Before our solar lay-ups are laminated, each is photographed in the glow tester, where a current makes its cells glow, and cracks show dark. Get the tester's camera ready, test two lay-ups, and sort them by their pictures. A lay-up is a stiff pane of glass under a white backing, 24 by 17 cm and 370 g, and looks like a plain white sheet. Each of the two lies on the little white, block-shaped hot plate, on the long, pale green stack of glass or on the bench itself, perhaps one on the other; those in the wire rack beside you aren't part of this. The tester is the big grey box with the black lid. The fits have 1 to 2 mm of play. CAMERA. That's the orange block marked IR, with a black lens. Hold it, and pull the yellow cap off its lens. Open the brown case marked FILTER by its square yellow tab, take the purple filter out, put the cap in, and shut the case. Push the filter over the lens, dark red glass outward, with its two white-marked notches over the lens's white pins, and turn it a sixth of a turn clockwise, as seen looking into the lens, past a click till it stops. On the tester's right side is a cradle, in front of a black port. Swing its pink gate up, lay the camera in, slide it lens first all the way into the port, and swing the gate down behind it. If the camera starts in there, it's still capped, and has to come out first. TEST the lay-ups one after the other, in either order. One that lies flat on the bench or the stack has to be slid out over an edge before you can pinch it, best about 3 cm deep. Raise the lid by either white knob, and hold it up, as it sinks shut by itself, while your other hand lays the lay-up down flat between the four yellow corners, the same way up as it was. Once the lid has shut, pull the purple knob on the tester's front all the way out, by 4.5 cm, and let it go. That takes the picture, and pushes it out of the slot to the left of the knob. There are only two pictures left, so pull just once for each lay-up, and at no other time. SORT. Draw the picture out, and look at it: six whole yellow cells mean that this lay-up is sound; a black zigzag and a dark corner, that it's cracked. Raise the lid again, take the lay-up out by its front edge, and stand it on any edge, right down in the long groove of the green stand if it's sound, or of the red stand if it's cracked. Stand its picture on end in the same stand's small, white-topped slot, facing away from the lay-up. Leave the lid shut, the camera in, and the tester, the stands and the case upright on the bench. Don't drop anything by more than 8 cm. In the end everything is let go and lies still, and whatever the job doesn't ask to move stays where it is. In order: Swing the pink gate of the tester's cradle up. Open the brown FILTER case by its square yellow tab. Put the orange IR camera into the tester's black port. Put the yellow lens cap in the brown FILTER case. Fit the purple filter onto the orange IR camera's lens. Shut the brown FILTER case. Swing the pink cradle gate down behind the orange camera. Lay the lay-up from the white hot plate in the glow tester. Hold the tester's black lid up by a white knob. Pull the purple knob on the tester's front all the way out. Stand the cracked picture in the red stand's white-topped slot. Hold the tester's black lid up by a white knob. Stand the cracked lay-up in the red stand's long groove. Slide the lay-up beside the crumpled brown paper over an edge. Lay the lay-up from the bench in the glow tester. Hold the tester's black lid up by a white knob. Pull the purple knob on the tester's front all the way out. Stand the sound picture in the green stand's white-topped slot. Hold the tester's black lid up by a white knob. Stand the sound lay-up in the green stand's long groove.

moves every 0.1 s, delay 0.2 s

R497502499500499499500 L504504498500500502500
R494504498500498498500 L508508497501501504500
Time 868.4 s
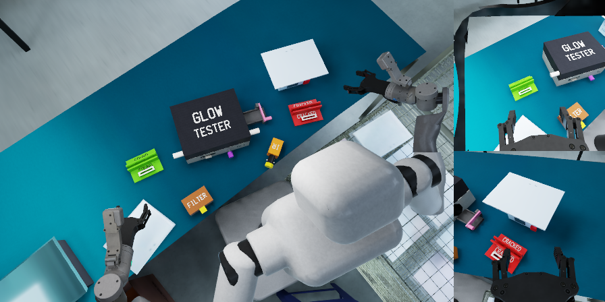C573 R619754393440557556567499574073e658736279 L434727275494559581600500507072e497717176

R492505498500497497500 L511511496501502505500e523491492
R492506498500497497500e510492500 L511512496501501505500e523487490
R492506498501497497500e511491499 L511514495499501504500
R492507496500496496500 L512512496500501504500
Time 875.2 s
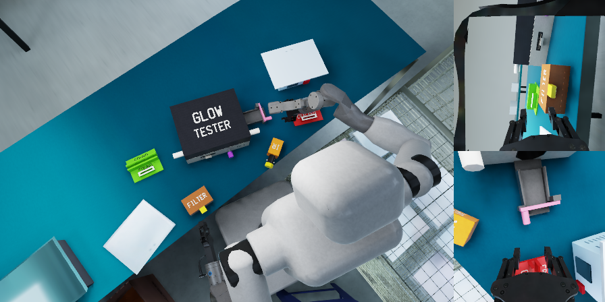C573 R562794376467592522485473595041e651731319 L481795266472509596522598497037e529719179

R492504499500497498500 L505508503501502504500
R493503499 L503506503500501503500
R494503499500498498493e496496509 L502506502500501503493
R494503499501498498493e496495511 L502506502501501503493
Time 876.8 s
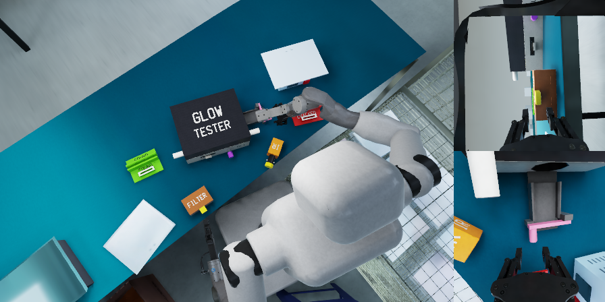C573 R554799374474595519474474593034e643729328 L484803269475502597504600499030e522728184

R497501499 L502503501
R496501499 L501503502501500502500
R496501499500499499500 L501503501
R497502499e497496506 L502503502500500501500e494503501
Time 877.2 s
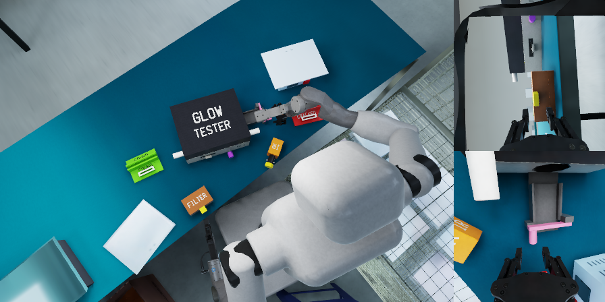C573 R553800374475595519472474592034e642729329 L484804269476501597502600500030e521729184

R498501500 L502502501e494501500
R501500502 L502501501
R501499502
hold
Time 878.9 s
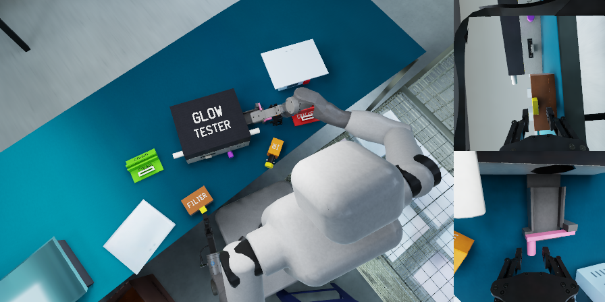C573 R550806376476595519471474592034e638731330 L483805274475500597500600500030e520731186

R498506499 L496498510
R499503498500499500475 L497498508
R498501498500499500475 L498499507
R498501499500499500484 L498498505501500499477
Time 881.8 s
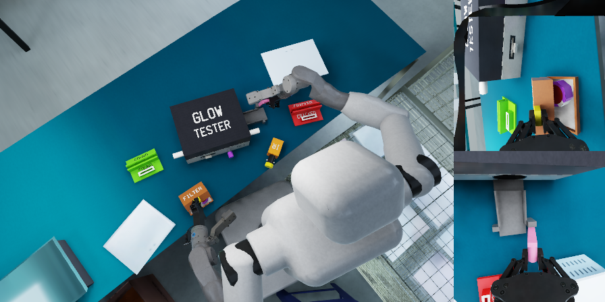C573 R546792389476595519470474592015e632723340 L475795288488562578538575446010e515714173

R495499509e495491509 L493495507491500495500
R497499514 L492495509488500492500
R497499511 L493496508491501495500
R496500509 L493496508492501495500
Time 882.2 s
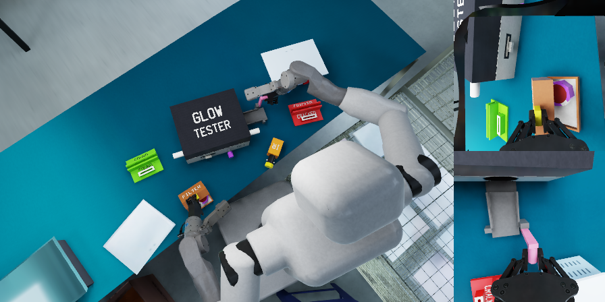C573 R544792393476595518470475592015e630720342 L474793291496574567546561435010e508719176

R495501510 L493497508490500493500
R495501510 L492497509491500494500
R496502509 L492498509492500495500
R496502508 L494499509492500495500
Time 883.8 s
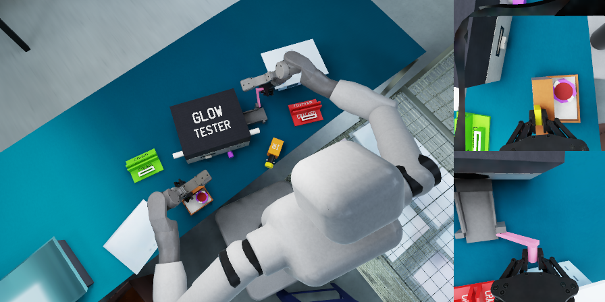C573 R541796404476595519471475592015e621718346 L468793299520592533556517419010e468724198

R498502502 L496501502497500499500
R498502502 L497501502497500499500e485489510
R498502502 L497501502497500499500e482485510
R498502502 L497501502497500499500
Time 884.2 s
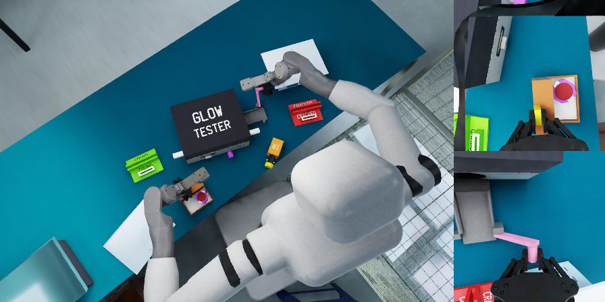C573 R541796404476595519471474592015e620719346 L468793300522593530557513419010e463721201

R498501502 L497501502497500498500
R498501502 L497501502497500498500e489492510
R498502502 L497501502497500499500e487489510
R498502503 L497501502497500499500
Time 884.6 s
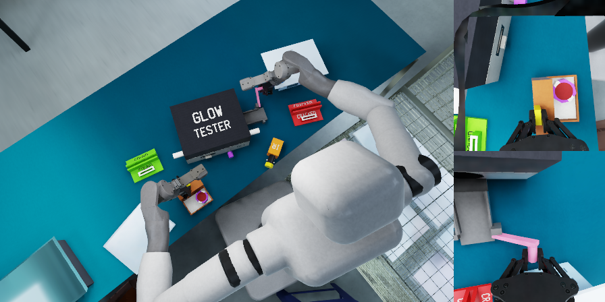C573 R540797405476595519471474592015e619719346 L467793301525593525557507418010e457717205

R498501502e497496503 L497501502
L498500501e495493503
R499498500 Le495493501
R499498500
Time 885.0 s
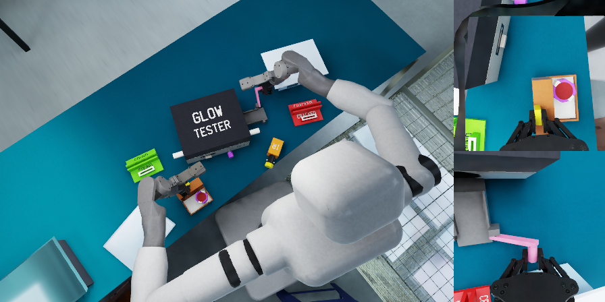C573 R540798406476595519471474592015e619718346 L467793301527594522557503418010e454715208

R498499500
hold
hold
hold
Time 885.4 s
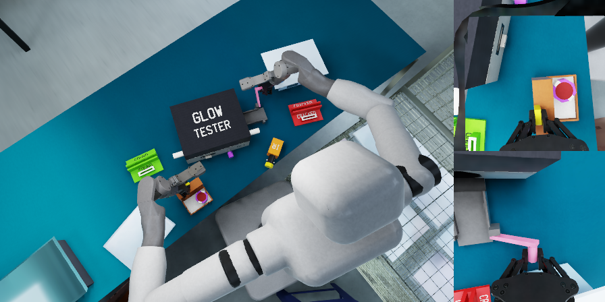C573 R540798406476595519470474592015e619718346 L466793301527594522557503418010e453714208

hold
hold
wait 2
R499499500500500500515
R499499500500500500515
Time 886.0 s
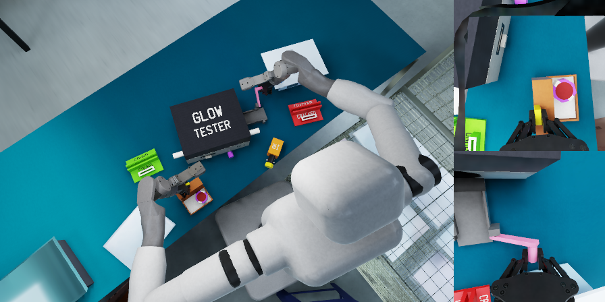C573 R540798406476595519471474592015e619718346 L466793301527594522557503418010e453714208

R502500499499500500511
R503502499
R504502500
R503502500
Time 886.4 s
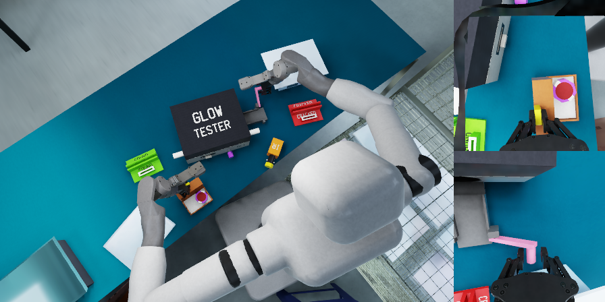C573 R539797406475595519470474592029e618718347 L466793301527594522557503418010e453714208

R502502499
R506487497500499499500
R510471494
R510472485500492499516
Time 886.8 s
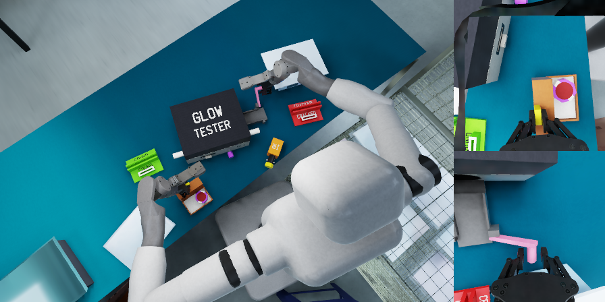C573 R540797405476595518470475592029e619717347 L466793301526594522557504418010e453714208

R508482473499486499516
R507493477499489498511
R506499476498491499508
R506502468496490500506
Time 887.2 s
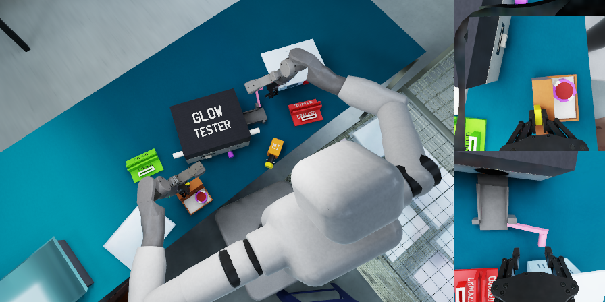C573 R544788398475596514459476588043e628714347 L466793301526594522557504418010e453714208

R508504463495489500500
R506503476497493500500e512492501
R505503475497493500506e511490501
R507501472497491499506
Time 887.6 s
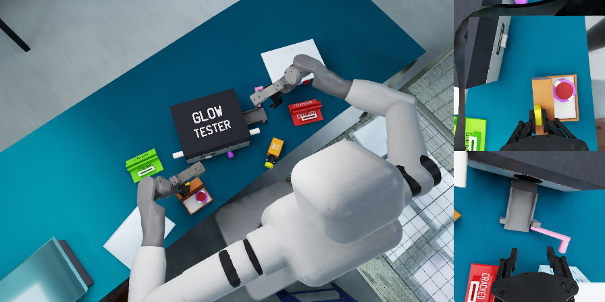C573 R546789386474596506448481583049e633713346 L466793301526594522557504418010e453714208

R507502465496489499500
R505502476497493500500
R505503475497493500506
R507503469496490500506
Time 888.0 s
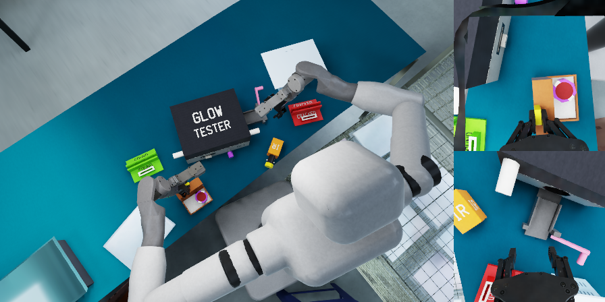C573 R548789375474597499438485577054e638710346 L466793301526594522557504418010e453714208

R508504462495488500505e510492499
R505503476497493500500e506491502
R505502478498493499506
R505502471496490500505
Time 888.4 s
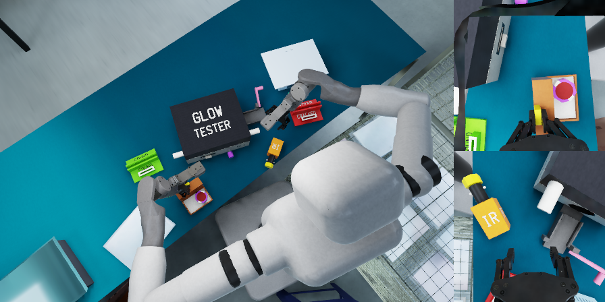C573 R551791363475596490429489569060e641709345 L466793301526594522557504418010e453714208

R507503467496489500500
R506503479497493500500
R504504482497493499500
R503505483497491498500e495493506
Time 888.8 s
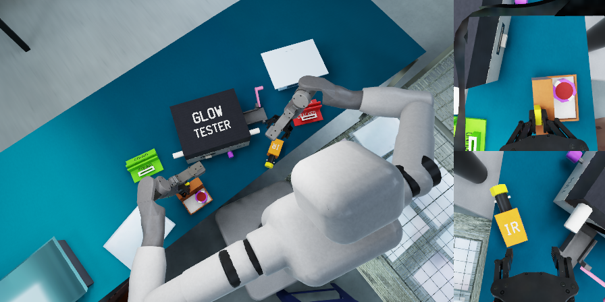C573 R553791353477596483421492560065e643708345 L466793301526594522557504418010e453714208

R502505483498491498500e493492507
R501502491499493499500
R500501493499495500500
R500502494499495499505
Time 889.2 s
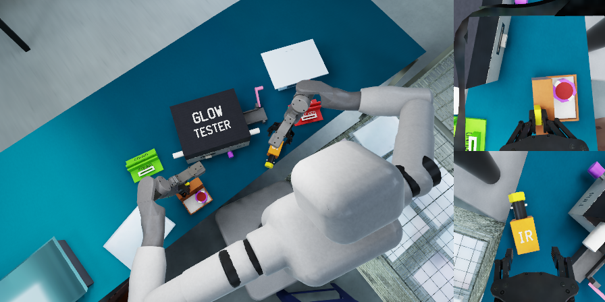C573 R555793346481595477414496551065e642707346 L466793301526594522557504418010e453714208

R500503495499494499505
R499504496499494499500e490492508
R499504496499494499500e490490509
R499502498500494499500
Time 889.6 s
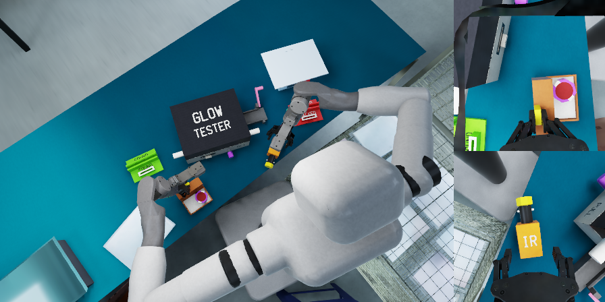C573 R555794343484595473411498545069e640706347 L466793301526594522557504418010e453714208

R499502497500495499500
R500502497500495499500
hold
Re496494504
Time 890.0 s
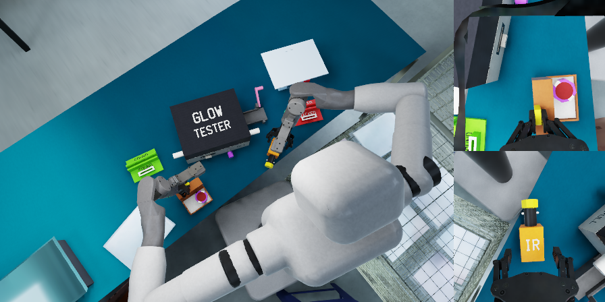C573 R555796342487595472408499539069e637704349 L466793301526594522557504418010e453714208

Re497494504
R498499502
hold
hold
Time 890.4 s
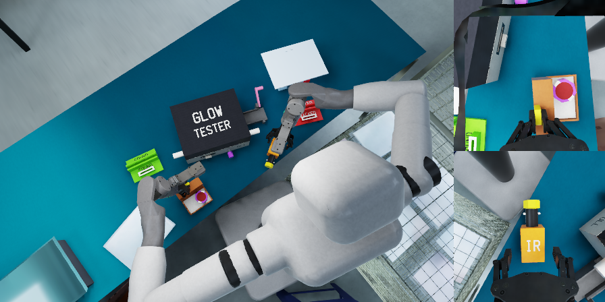C573 R555796342489595471407500536069e636703350 L466793301526594522557504418010e453714208

hold
hold
hold
hold
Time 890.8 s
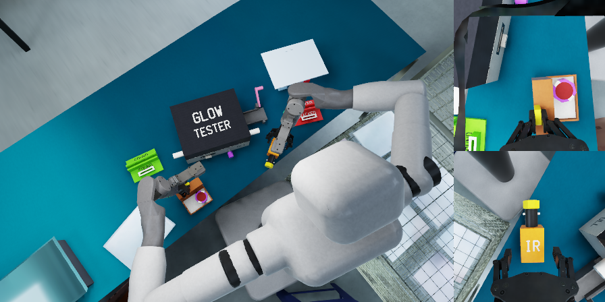C573 R555796342489595471407500536069e636703350 L466793301526594522557504418010e453714208

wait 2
R498511496
R497519493
R499520491
R500516494
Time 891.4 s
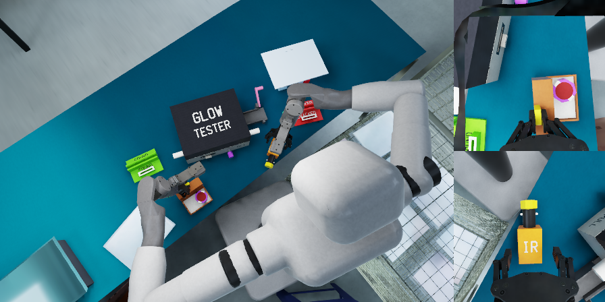C573 R554797342488595472407499536069e635703350 L466793301526594522557504418010e453714208

R500514495
R500512495
R500510495e494499502
R500508497e495498503
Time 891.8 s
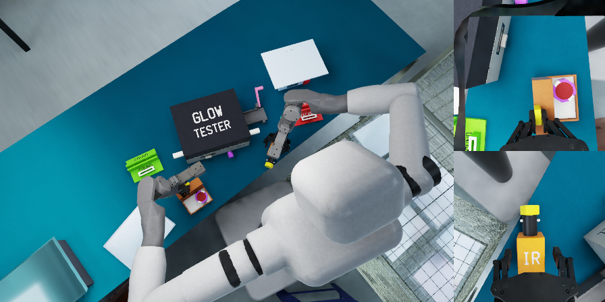C573 R553804339488595472407499536069e633707349 L466793301526594522557504418010e453714208

R501506500
R500504500
R500504498
R500505497
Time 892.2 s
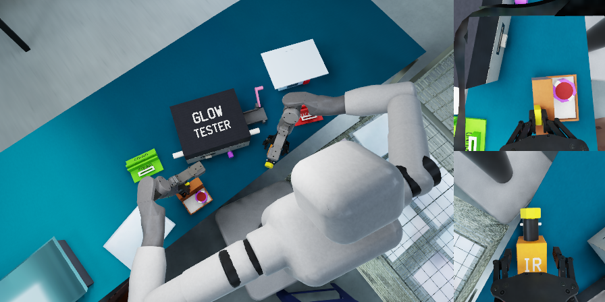C573 R553807338488595471407499536069e631707350 L466793301526594522557504418010e453714208

R501506497
R501505498
R501503498499501499461
R501502498499501500461
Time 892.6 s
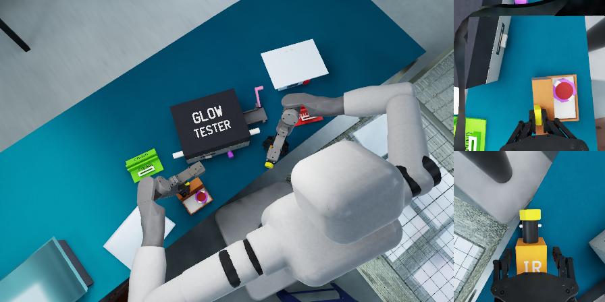C573 R553808338488595472407499536069e631707350 L466793301526594522557504418010e453714208

R501501499500500500472
R501501499500500500485
R501501499500500500485
R501501500500500500485
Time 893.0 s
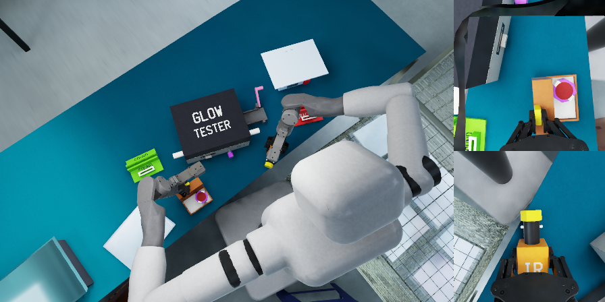C573 R553809338488595471407500537046e631708350 L466793301526594522557504418010e453714208

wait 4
R500495499 L500500500500500500519
R499489498499501500490 L500500500500500500519
R498487499 L500500500500500500513
R493489498498502502490 Le494491502
R490491494497503503490 Le493489503
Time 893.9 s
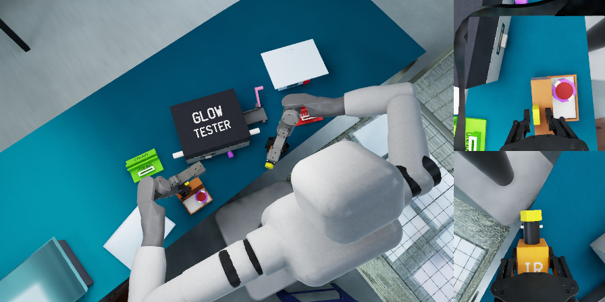C573 R553807336488595470407500537046e631707349 L466793301526594523557504418027e453713208

R489493493497504504490 L499501498
R489493492496504504490
R490493491496504504490
R492494494497503503490
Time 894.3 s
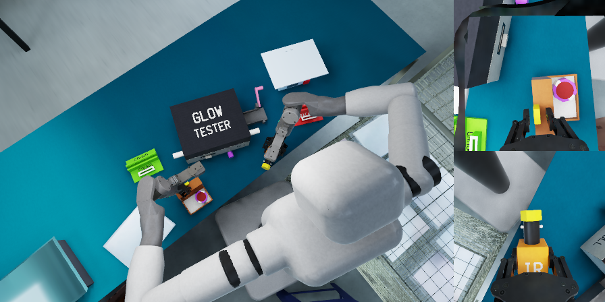C573 R550804335484593468409498540046e632707349 L466793301526594523557504418028e452711209

R492494493497503502490 L499496499e493487501
R490493493496503503490 L499492499500499499500e493484500
R488493491496503504490 L497490498
R488493491496504504490 L499489498
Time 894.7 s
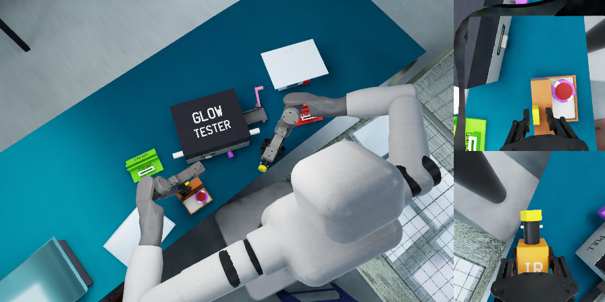C573 R546801331478590463411497546046e633708349 L466792301527594523558503418028e451709209

R489493491496504504490 L498489499501499499500
R491494493496503503490 L499491499
R491494493496503503490 L502493501500497498505
R488494493496504504490 L506494503501496496505
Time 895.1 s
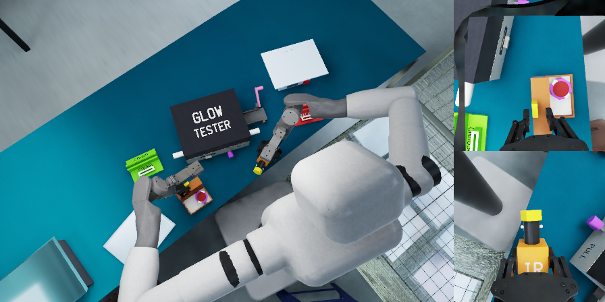C573 R542799328472587460413495550046e634709348 L466789300528593523558503419028e449705208

R487494492495504505490 L508494505501495495500
R488494492495504505490 L508495504501495495500
R489494493496504504490 L508495504501495495500e500498499
R489494493495504504490 L506496504501495495500e500498499
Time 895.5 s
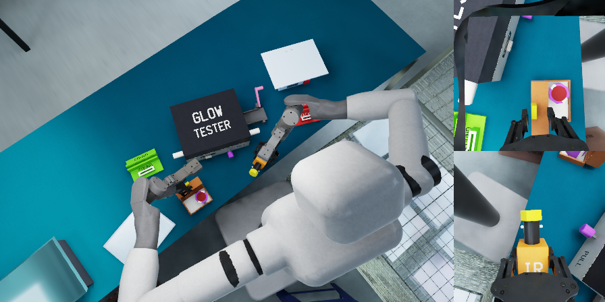C573 R537797325464582456417493555046e634711347 L468786301532591526564500423032e449704207

R487494493494505505490 L505496503501496496500
R486495494494505505490 L505497503501496496500
R487495493494505505490 L505497503500496496500
R485495494494505506490 L506496504500495496505
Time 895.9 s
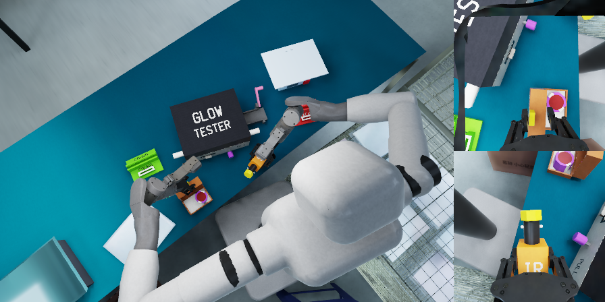C573 R532795322456577453421493561046e635713345 L471784303536589529568496427032e450705207

R485496495493506506490 L507495505501495495505
R485497495492506506490e501514490 L508495505502495495500
R490498496495504505490e501512492 L505497503501497497500
R489499497494504505490 L505497503500496497500
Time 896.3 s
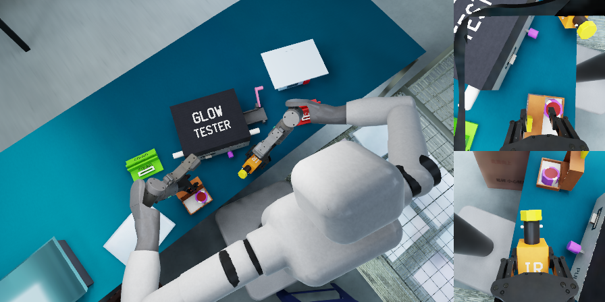C573 R527794320447568450427493568046e635716343 L473783304540586532573492432037e451706206

R485498498492506507490 L507495505501495495500
R484499499492507507490 L508494505502495494500
R485499498492506506490 L508495504501495494506
R484498498492506507490 L508495505501494495506
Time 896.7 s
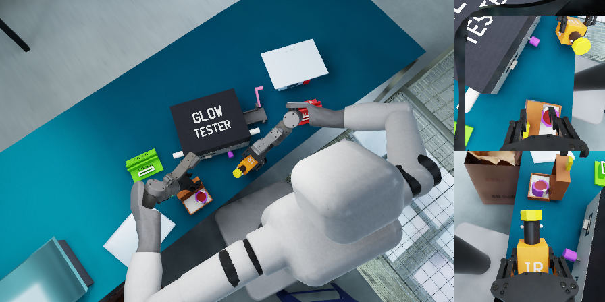C573 R522793319439560449432493573046e635720340 L475782305542584535576489436037e452708205

R484498498493506507490 L508495505501494495500
R485499498492507507490 L509495505501495494500
R484498498492507507490 L508495505501495494500
R485499498492506507490 L507495505501494495500
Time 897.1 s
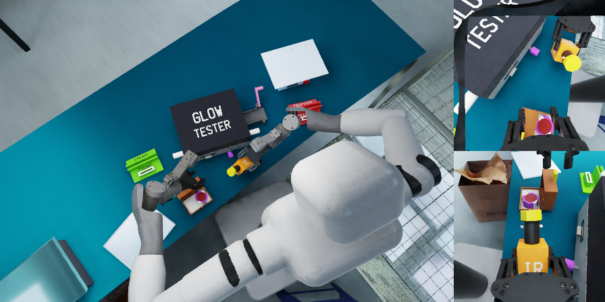C573 R516793319428547449441496580046e633726337 L479779307546579540580483442042e455711203

R485498498492506507490 L507495504501494495505
R486499499493506506490 L508495504501495495505
R488499498494505506490 L507496504501496496500
R489498499495504505490 L506496504501497497500
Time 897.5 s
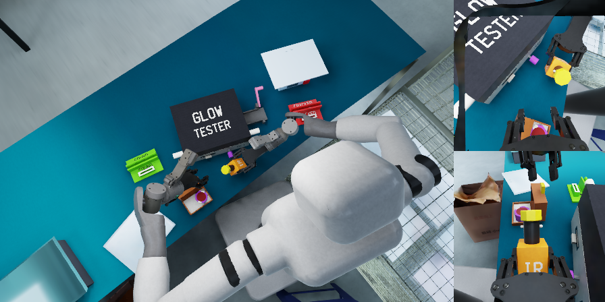C573 R510793318420534452449500586046e631730333 L482778309549575544583477448045e458715202

R490498499495504504490 L505496503500497497500
R490498500495504504490e495511489 L504496503500497497500
R491498499495504504490e495511488 L504497503501497497500
R492498498496503504490 L504497503501497497500
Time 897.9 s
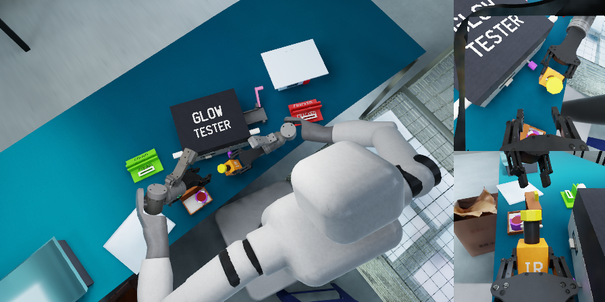C573 R506793318415526455454504589046e628734330 L484776310550573547584473452047e460717201

R492497499496503504490 L504497502501497497500
R493497500497503504490 L503497502501498498500
R494498499498502503490 L503498502
R495498500498502502490 L503498502500498499505
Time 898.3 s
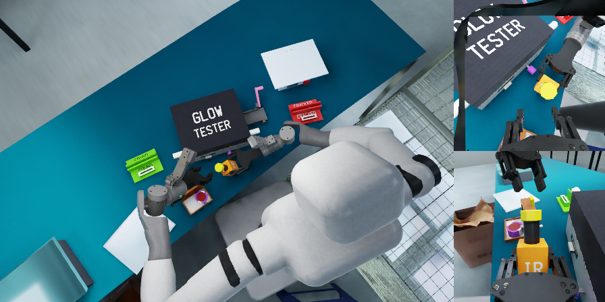C573 R504793318412519457458507590046e627737327 L485775311551570550584470455047e462719200

R494497500497502503490 L503498502500498498505
R494497500498502503490 L503498501
R495497499498501502490 L502498501500499499500
R496497500498501502490 L502498502501498498500
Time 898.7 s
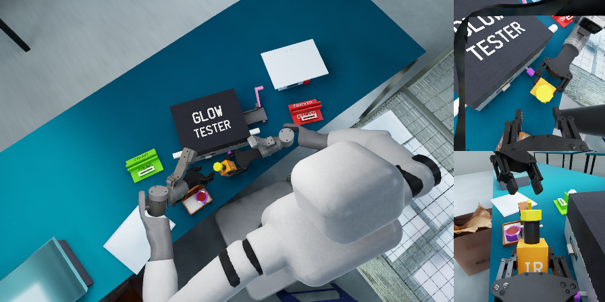C573 R502793318410516459460508591046e625738325 L486775312551569551585469457051e463720200

R496497500498501502490 L502498502
R495497499498501502490 L501499502
R495497499498501503490 L501498502500499499500
R495497499498501503490 L502498502
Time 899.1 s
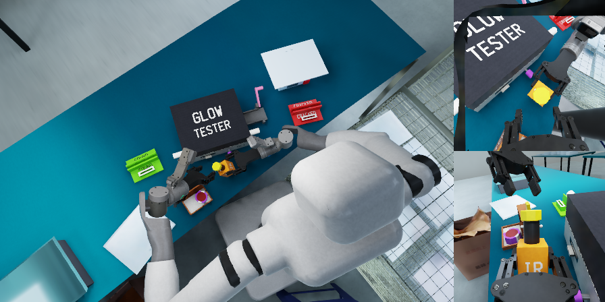C573 R501793317409514461462510592046e624739324 L487775312552568552585467458051e464721199

R496498499 L502498502500499499500
R496497500499501502490 L502498502501499499500
R496496500498502502490 L503498501501498498500
R495497499498502502490 L503498501
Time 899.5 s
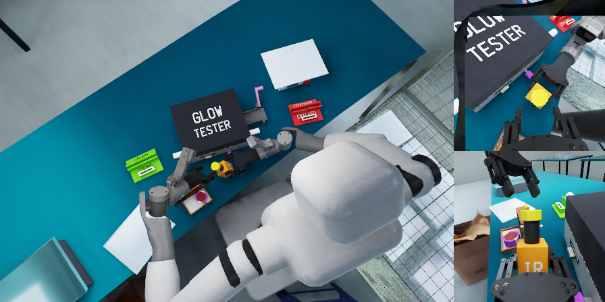C573 R500793317408510462463511592046e622740323 L487774312552567553585466460051e464722200

R496497499 L502499501
R497497500
R498497501
R498497501
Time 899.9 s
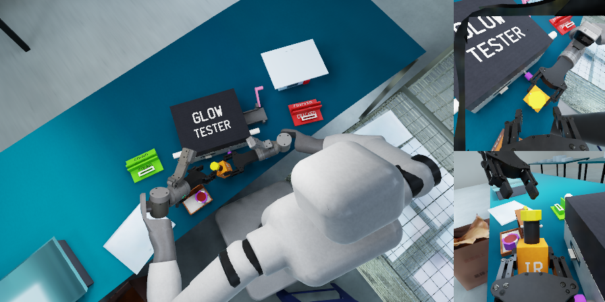C573 R499793317407509463464512593046e622741322 L488774313552566554585465461051e466722199

R498497501
R498496501
R499497500
R499498500
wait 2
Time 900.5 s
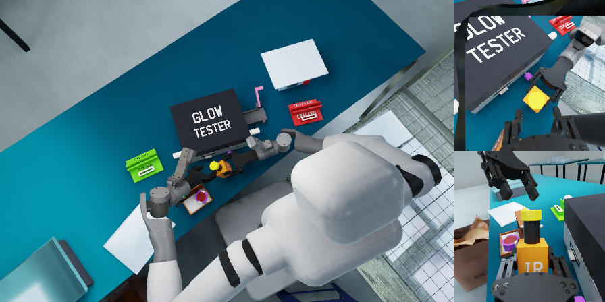C573 R498793317407508464465512593046e622741322 L488774313552566554585465461051e466723199

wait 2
L502502502
L504505504500500499500
L505506505
L503506505
L503505505501499499500
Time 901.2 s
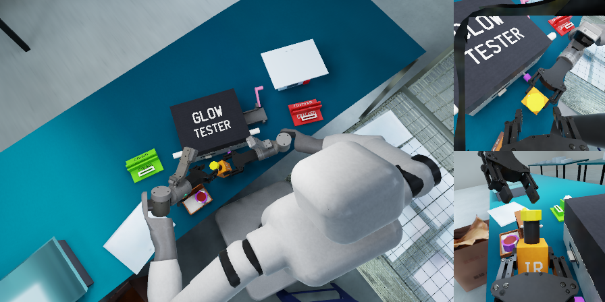C573 R498792317407508464465512593046e621741322 L489775314553566554585465461051e466723200

L503505504
L502505503
L501504503
L501504503
